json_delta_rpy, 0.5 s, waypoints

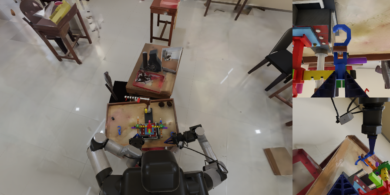R 281 -123 187, -19 95 -25, 71 31 63, 0. L 358 104 159, 68 -2 -73, 4 100 1, 14. Camera 51 19 1338, 50 -1 -87, -4 -100 -2

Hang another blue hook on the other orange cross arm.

{"right": {"position": {"x": 0.0, "y": 0.0, "z": 0.2}, "rotation": {"roll": -0.1, "pitch": 0.0, "yaw": 0.0}}, "left": {"position": {"x": 5.8, "y": 0.9, "z": -3.2}, "rotation": {"roll": -1.5, "pitch": 0.1, "yaw": 1.2}, "grip": 0.00}}
